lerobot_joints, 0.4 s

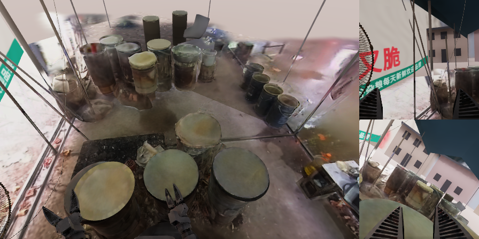R joints -109 -14 -16 -139 -41 9 -7, 373 -36 122, 94 34 0, 29 -78 55, 51. L joints 130 -7 -19 -162 -14 -9 29, 268 515 265, 76 65 6, 65 -76 -5, 119. Camera -53 -67 1160, 70 -3 -71, -2 -100 2
{"right_j1.pos": -108.9, "right_j2.pos": -13.7, "right_j3.pos": -15.8, "right_j4.pos": -138.8, "right_j5.pos": -40.6, "right_j6.pos": 8.6, "right_j7.pos": -6.6, "right_grip.pos": 43, "left_j1.pos": 129.9, "left_j2.pos": -7.2, "left_j3.pos": -19.5, "left_j4.pos": -161.6, "left_j5.pos": -13.9, "left_j6.pos": -9.0, "left_j7.pos": 28.6, "left_grip.pos": 99}

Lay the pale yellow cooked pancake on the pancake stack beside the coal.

{"right_j1.pos": -102.9, "right_j2.pos": -15.3, "right_j3.pos": -19.2, "right_j4.pos": -132.7, "right_j5.pos": -48.9, "right_j6.pos": 11.1, "right_j7.pos": -8.8, "right_grip.pos": 36, "left_j1.pos": 131.1, "left_j2.pos": -7.5, "left_j3.pos": -21.3, "left_j4.pos": -160.8, "left_j5.pos": -14.3, "left_j6.pos": -15.1, "left_j7.pos": 35.4, "left_grip.pos": 99}
